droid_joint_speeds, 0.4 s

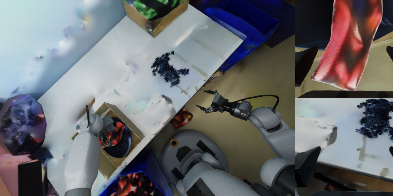R joints -119 72 73 136 26 -29 -34, 299 -334 183, 79 22 -57, 26 -97 -2, 98. L joints 133 78 -61 -66 -41 22 68, 546 263 140, -13 36 -92, -97 12 19, 98. Camera 385 -83 932, 19 -4 -98, -70 -70 -11

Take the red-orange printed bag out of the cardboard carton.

[0.00, 0.00, 0.00, 0.00, 0.00, 0.00, 0.00, 0.00, 0.04, -0.01, 0.01, 0.00, 0.00, 0.00, -0.04, 0.00]
